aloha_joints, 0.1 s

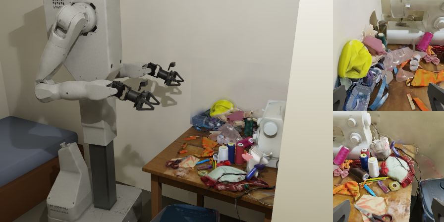R joints 30 -4 -2 127 -4 -26 1, 453 -240 338, 94 2 -33, 3 -100 1, 89. L joints -30 4 4 -126 3 27 0, 454 259 329, 94 3 -35, 2 -100 -2, 90. Torso joints -101. Base. Camera 986 -1752 894, -28 90 -34, 95 30 0
[-0.520, 0.061, 0.067, -2.200, 0.060, 0.469, 0.003, 1.00, 0.525, -0.074, -0.041, 2.216, -0.068, -0.455, 0.019, 0.99, -0.101, 0.000, 0.000, 0.000]

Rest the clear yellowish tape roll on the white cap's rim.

[-0.520, 0.061, 0.067, -2.200, 0.060, 0.469, 0.003, 0.99, 0.525, -0.074, -0.041, 2.216, -0.068, -0.455, 0.019, 0.99, -0.102, 0.010, 0.003, 0.000]
